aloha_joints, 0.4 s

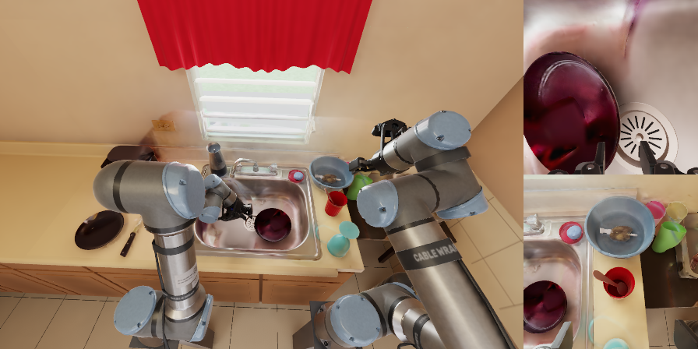R joints -73 -54 -112 -78 82 17, 373 -374 411, 47 -1 -88, -3 -100 0, 88. L joints -92 -114 -128 -26 62 177, 449 37 -34, 0 -46 -89, -1 89 -46, 34. Camera -101 -46 911, 67 2 -74, 4 -100 1
[-1.606, -1.998, -2.238, -0.458, 1.088, 3.091, 0.39, -1.272, -0.940, -1.954, -1.358, 1.426, 0.292, 1.00]

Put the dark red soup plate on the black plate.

[-1.640, -2.097, -2.226, -0.355, 1.088, 3.053, 0.38, -1.272, -0.940, -1.954, -1.358, 1.426, 0.292, 1.00]
